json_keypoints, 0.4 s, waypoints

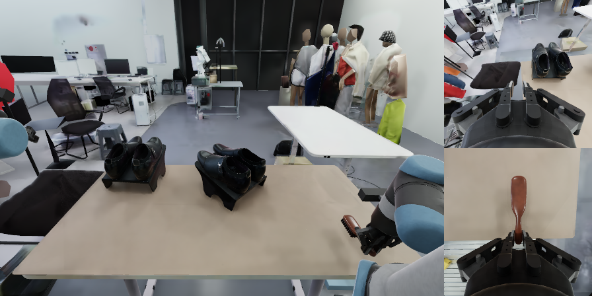R 283 -414 70, 14 0 -99, -4 -100 0, 17. L 471 596 326, 72 6 -69, -3 -99 -12, 22. Camera -120 2 583, 90 0 -45, 0 -100 0
{"right": {"points": [266.8, -413.5, 188.5, 283.8, -395.2, 69.7, 282.5, -432.4, 69.6]}, "left": {"points": [384.5, 589.2, 408.4, 470.5, 575.4, 323.3, 471.9, 617.2, 328.2]}}

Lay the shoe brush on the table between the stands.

{"right": {"points": [384.3, -359.8, 272.7, 398.9, -349.2, 153.6, 398.3, -369.2, 153.4]}, "left": {"points": [384.5, 589.3, 408.4, 470.5, 575.3, 323.2, 471.8, 617.2, 328.1]}}
